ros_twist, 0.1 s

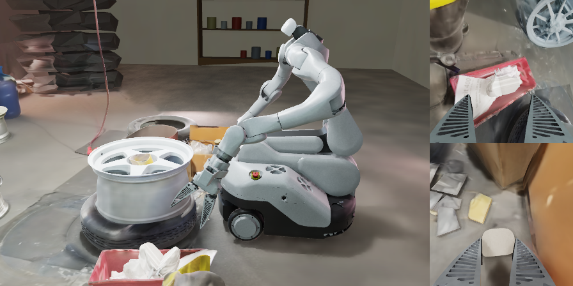R 423 -410 32, 40 4 -92, 11 -99 0, 65. L 378 625 369, 49 24 -84, 87 -24 44, 118. Camera 109 1775 1073, 14 -93 -34, -99 -15 0

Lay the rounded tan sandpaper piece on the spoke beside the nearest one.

right_twist: {linear: {x: -0.016, y: 0.014, z: 0.135}, angular: {x: 0.03, y: 0.01, z: -0.05}}
right_gripper: {position: 0.060}
left_twist: {linear: {x: 0.000, y: 0.000, z: 0.000}, angular: {x: 0.00, y: 0.00, z: 0.00}}
left_gripper: {position: 0.120}
